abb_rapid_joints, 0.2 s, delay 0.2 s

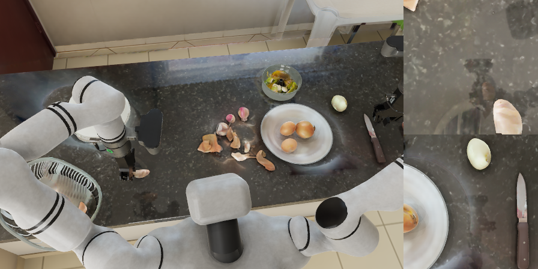R joints 65 21 -142 -45 -64 -111 171, 273 -478 163, 0 -1 -100, -12 -99 1, 20. L joints 51 26 14 104 35 76 -121, 242 208 98, 1 0 -100, -99 16 -1, 16. Camera -137 69 883, 52 -7 -85, -13 -99 0
T_ROB_R: MoveAbsJ [65.0,21.0,-142.0,-45.4,-63.9,-111.5,171.5], vmax, fine, tool0;
T_ROB_R: g_MoveTo 19.8;
T_ROB_L: MoveAbsJ [51.3,25.7,14.1,103.7,35.2,75.6,-120.9], vmax, fine, tool0;
T_ROB_L: g_MoveTo 16.4;

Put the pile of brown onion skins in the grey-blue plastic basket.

T_ROB_R: g_MoveTo 20.1;
T_ROB_L: MoveAbsJ [56.8,15.7,17.7,103.3,39.0,78.7,-109.7], vmax, fine, tool0;
T_ROB_L: g_MoveTo 0.0;
